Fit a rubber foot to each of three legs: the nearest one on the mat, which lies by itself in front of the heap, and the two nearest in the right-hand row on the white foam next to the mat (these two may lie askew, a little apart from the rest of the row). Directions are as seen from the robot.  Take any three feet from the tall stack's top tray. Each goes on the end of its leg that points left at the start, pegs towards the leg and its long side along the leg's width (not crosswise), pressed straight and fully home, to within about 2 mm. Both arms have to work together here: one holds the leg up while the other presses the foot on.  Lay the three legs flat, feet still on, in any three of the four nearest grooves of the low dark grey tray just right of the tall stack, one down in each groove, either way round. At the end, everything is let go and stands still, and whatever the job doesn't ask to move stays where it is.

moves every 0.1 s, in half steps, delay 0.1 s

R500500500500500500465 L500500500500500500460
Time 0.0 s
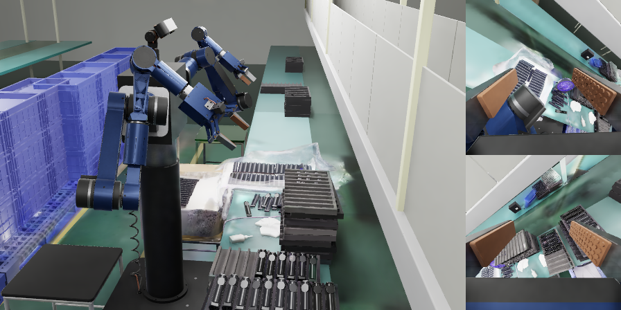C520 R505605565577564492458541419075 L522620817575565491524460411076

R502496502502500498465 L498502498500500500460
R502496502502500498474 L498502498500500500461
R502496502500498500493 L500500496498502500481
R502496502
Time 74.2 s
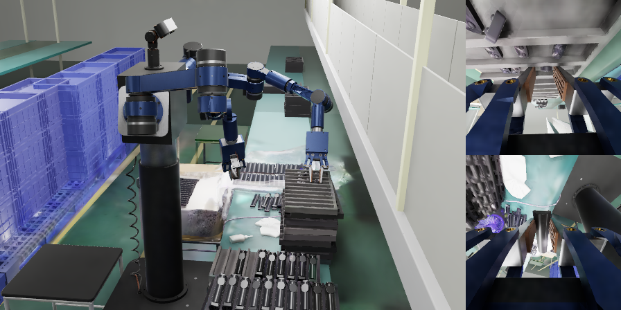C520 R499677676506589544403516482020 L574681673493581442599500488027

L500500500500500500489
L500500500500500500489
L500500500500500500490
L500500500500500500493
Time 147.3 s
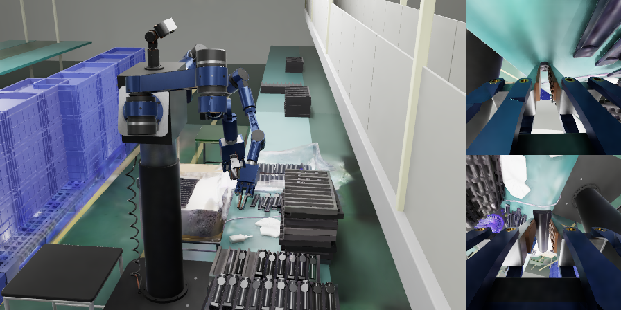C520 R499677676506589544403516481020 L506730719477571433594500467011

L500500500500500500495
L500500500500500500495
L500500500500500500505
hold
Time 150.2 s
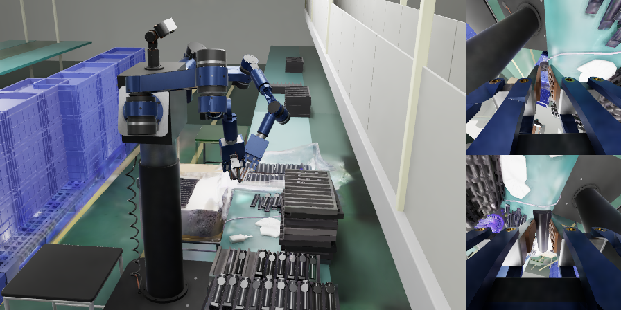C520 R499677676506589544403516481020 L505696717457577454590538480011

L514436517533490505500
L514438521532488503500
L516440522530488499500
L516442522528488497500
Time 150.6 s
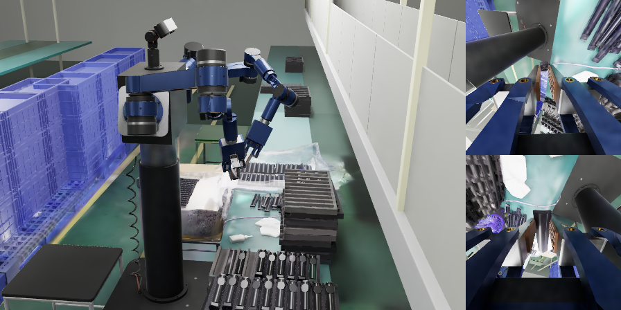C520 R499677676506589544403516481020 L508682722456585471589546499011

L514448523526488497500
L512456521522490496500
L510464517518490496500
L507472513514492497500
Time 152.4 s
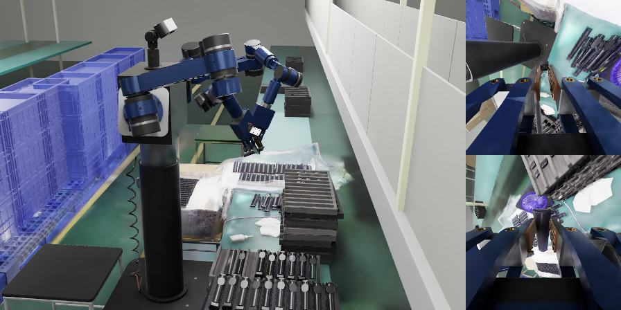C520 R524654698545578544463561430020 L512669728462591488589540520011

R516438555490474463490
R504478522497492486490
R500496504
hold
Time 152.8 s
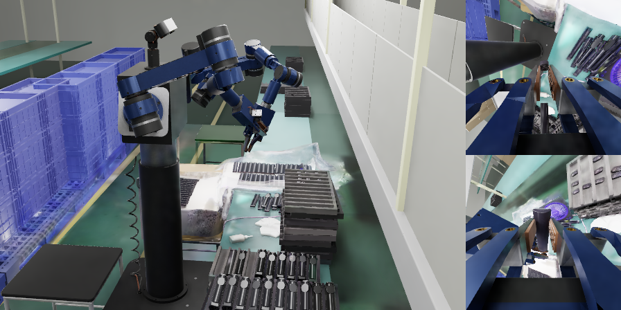C520 R528643708555569548490562422020 L512669728462591488589540520011

hold
hold
L502496498
L504492496498502500500
L504492498
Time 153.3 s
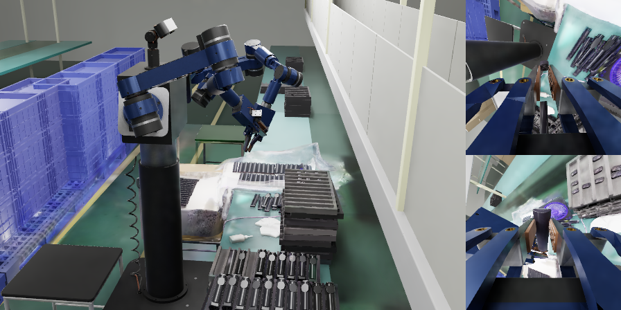C520 R528643708555569547489562422020 L512669728462592488589540520011

L504494498
hold
hold
hold
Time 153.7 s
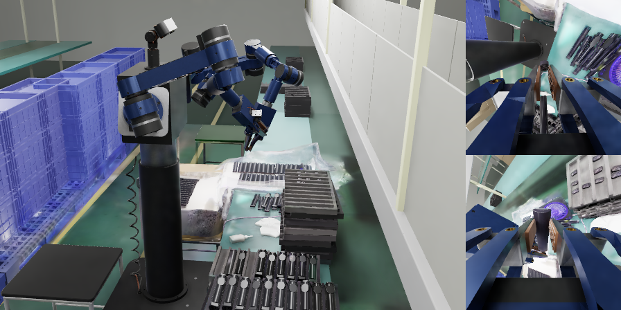C520 R528643708555569547489562422020 L513668728462591487589540519011

hold
L504494496
L507488493
L509486489
L510484485
L510484485
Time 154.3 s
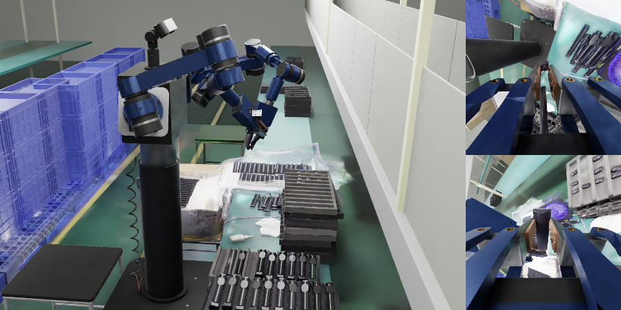C520 R528643708555569547489562422020 L514665726462591487589540519011

L510484485
L509486487
L507490489
L505492491
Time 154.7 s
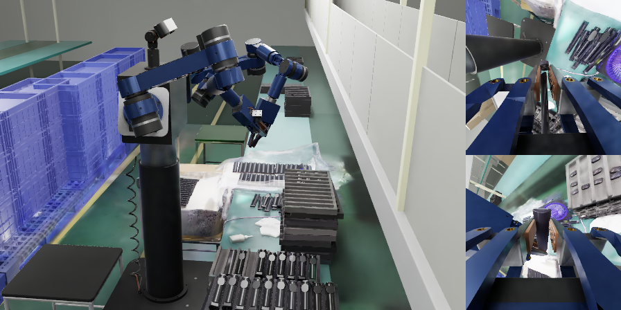C520 R528643707555569547489562422020 L516662723462591487589540519011

L505494493
L506494495
L503494494
L503494494
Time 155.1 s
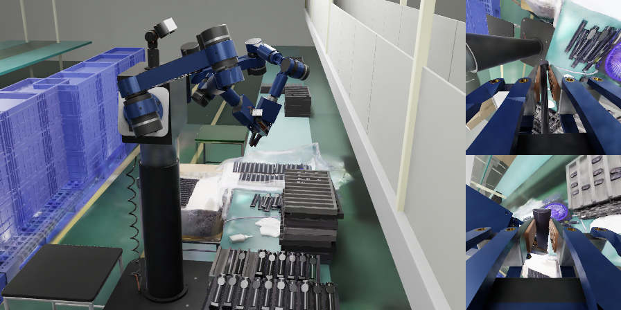C520 R529643707555569547490562422020 L517661722461591488590540519011

L503492494
L503494494
L502496496
hold
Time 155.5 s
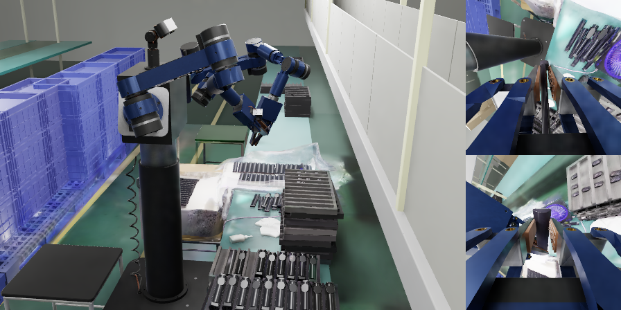C520 R529642707556568547490562422020 L518660721461591488590540519011

hold
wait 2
L500500500500500500525
L500500500500500500525
L502496502500500500518
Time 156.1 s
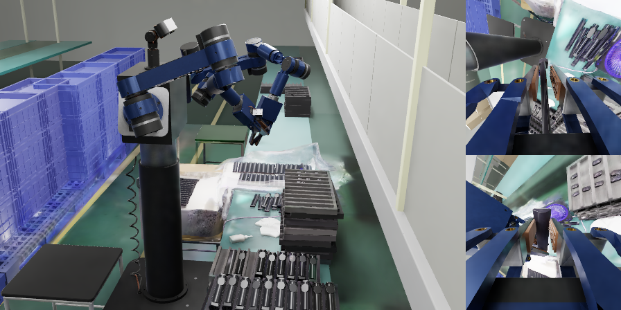C520 R529642708556568547490562422020 L518659721461591488590540519025

L502494502
L510482503
L517468506
L521456506
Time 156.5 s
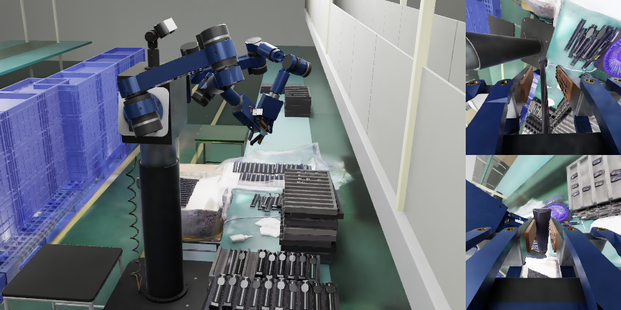C520 R529642708556568547490562422020 L519656721461591488589540519035

L521450506
L512472503
L504494500
hold
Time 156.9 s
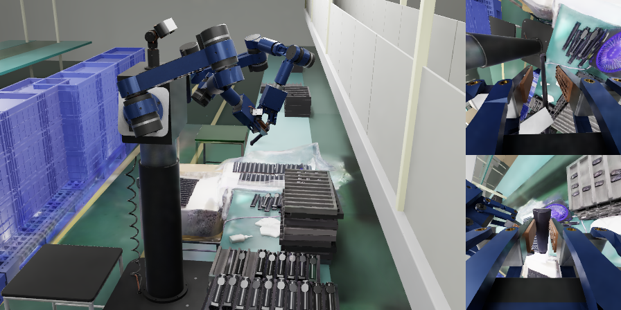C520 R529642708556568547490562422020 L522649721462592488590540519035

hold
R501506494500502502490
R509524473499504510490
R518548444496508519490
R521570415495516527490
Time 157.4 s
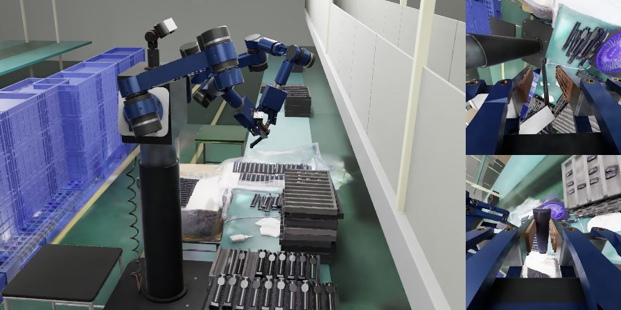C520 R530647704553572545485561422020 L522649721462592488590540519035

R515590394496520537490
R507602375496522543490
R493612358499526548490
R472616350504528552490
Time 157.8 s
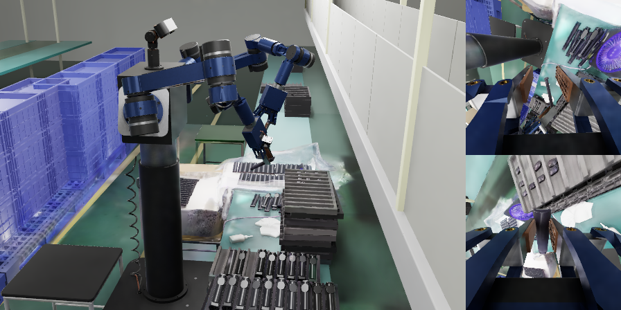C520 R531667680535586537458550424020 L522649721462592488590540519035

R455614344506532554490
R441606343510536553490
R426592351513538549490
R422576351513544545490
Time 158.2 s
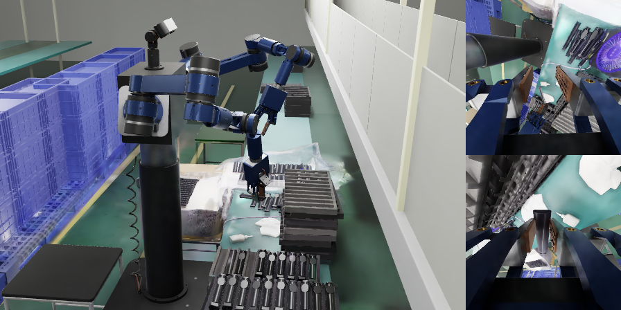C520 R519690648507592538426530440020 L522649721462592488590540519035

R420564358512546541490
R422552368514548535490
R430540369509550527490
R435530376506548521490
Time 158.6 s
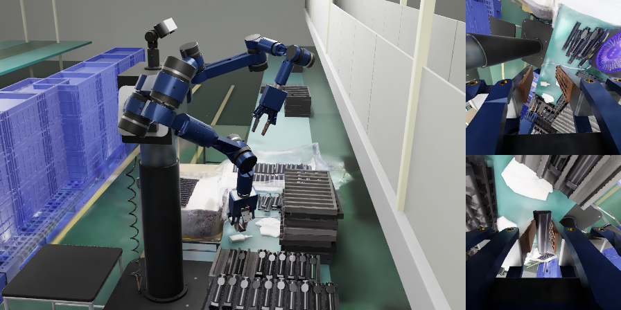C520 R502702620496588548405511471020 L522649721462592488590540519035

R445520379501544514490
R452512390499540510490
R457508402497534508490
R467504421495528507490
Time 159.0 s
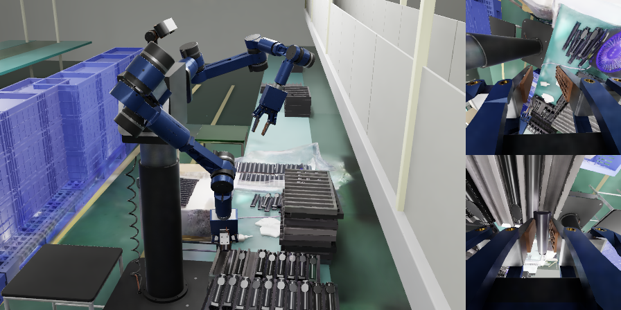C520 R491706597502587550400502502020 L522649721462592488590540519035

R476502442494520503490
R486502465498510500490
R495500487
hold
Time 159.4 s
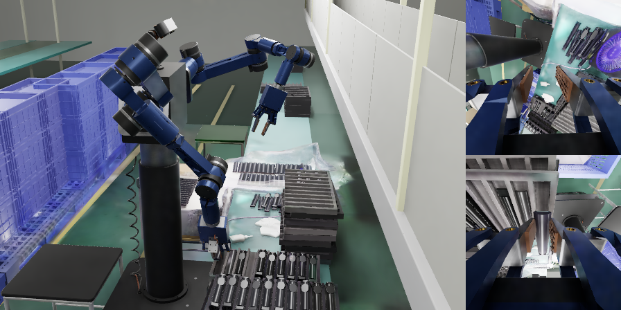C520 R486707587507588548401500514020 L522649721462592488590540519035

hold
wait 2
R500514498
R503542494
R500548496
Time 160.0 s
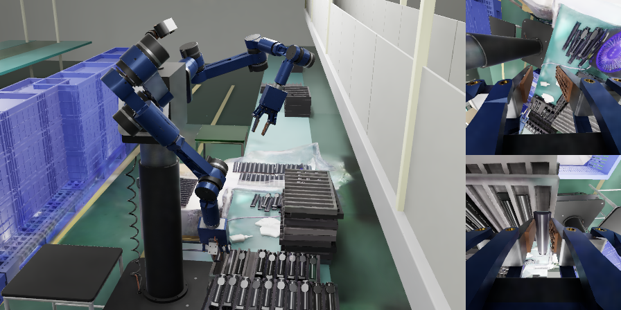C520 R487709586507588547401500515020 L522649721462592488590540519035

R498524500
R498506502
hold
hold
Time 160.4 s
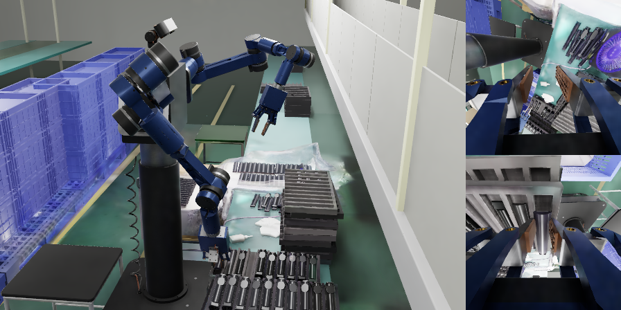C520 R487714586507588548401500515020 L522649721462592488590540519035

hold
R498500500
R498502500
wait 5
R500500500500500500523
R500498500500502500523
R500498500500502500520
R500498500500500500505
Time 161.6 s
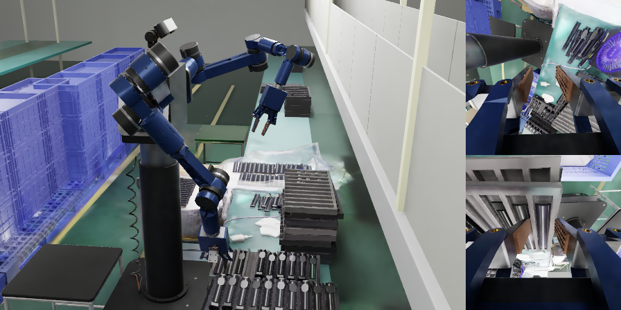C520 R487714585507588547401500515038 L522649721462592488590540519035

R500486500
R500472502
R498446500
R496426498
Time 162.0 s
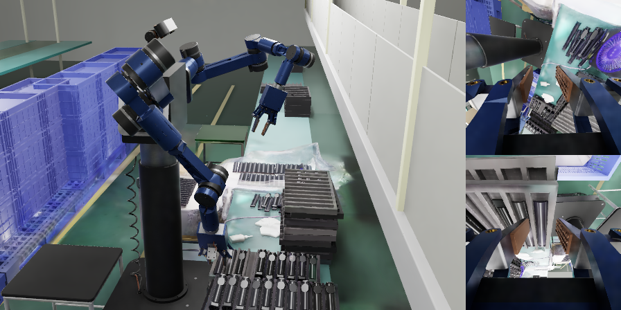C520 R485710586506588547401499515040 L522649721462592488590540519035

R500454496
R504488498
hold
hold
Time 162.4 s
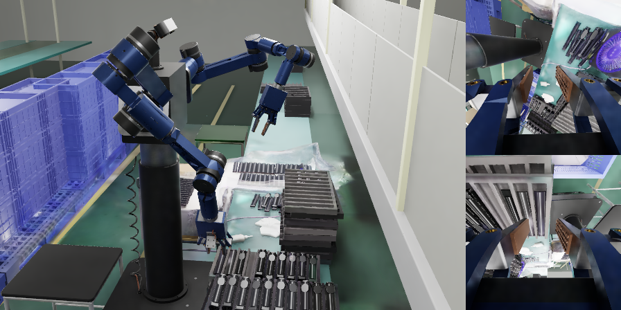C520 R485702585507588547401499515040 L522649721462592488590540519035

hold
hold
hold
hold
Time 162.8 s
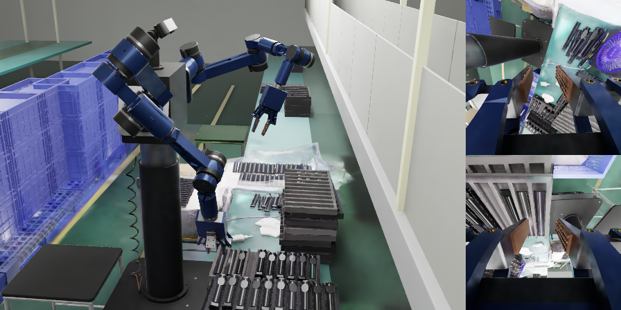C520 R485702586507588547401499515040 L522649721462592488590540519035

hold
hold
hold
hold
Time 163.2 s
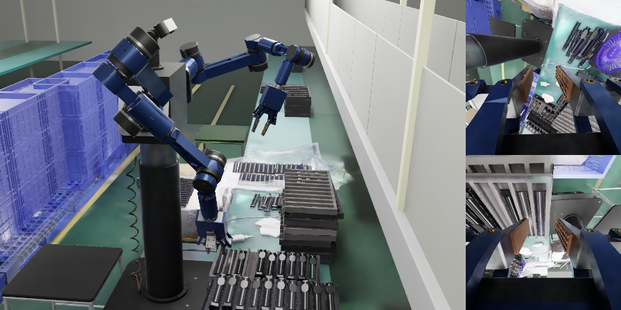C520 R485702586507588547401499515040 L522649721462592488590540519035

hold
hold
hold
